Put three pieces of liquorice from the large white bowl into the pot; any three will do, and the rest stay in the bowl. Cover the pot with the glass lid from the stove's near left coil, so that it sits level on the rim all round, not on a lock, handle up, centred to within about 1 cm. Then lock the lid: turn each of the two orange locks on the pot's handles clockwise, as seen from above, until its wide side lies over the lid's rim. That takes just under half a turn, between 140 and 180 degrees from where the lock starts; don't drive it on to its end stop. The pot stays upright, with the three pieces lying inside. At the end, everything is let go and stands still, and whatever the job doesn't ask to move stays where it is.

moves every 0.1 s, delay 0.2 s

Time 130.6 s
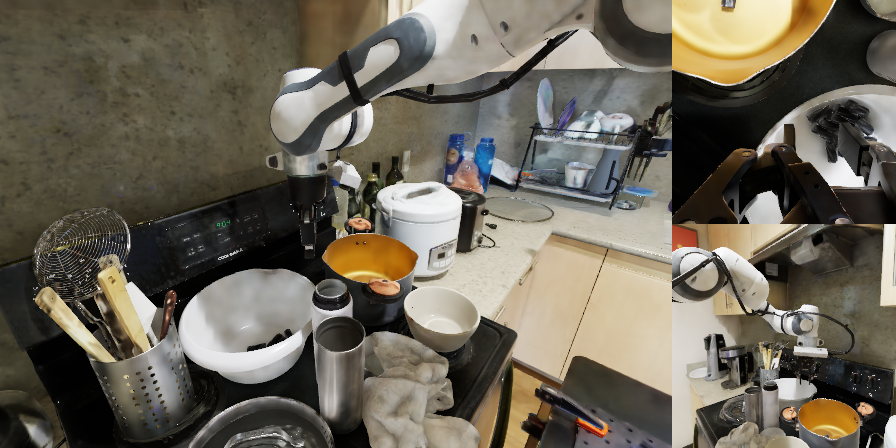C525 R479592406499600497509497400034e570492338

R456506485502494499500
R457506486502494499500
R456507486502494499500
R455507486502493499500
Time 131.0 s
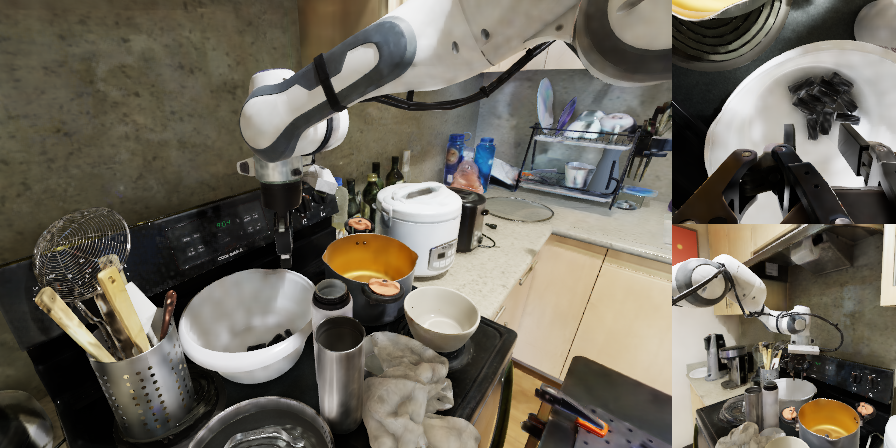C525 R466592396499600497516498401034e564496337

R455508486502494499500
R456516487502494499500
R458524489502494499500
R461529491502494499500
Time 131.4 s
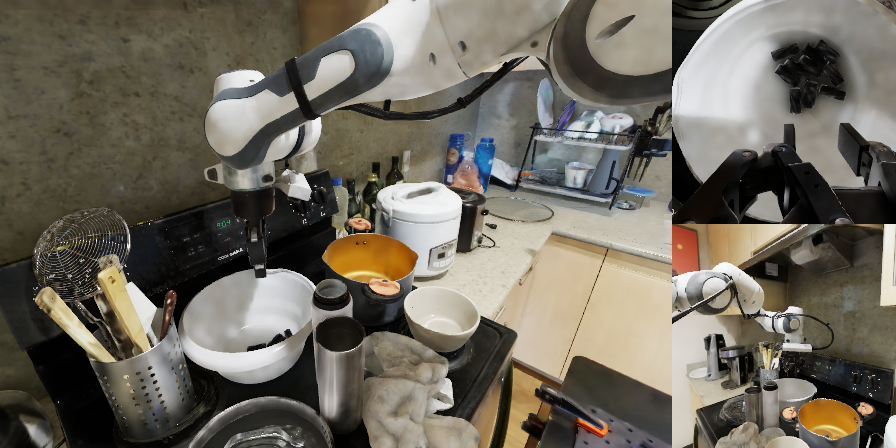C525 R454593387500600497523498403034e558501336

R467538496502495499500
R473545500502496499500
R478549503502497500500
R483552508502498501500
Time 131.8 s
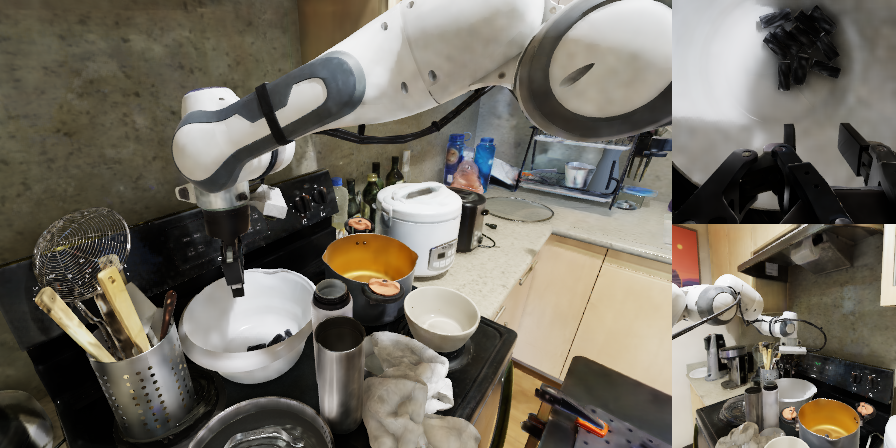C525 R448601382501600497528497404034e553507336

R486554510502499502500
R489551512503499502500
R490539512503499502500
R491533512503499501500
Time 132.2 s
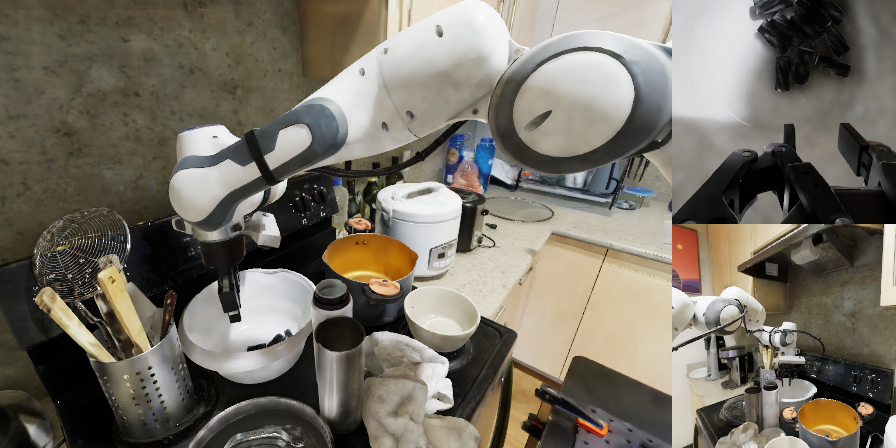C525 R445615381502600497528496404034e549513337

R492528511503499501500
R492526511503499502500
R492525511503499502500
R492523511503499502500
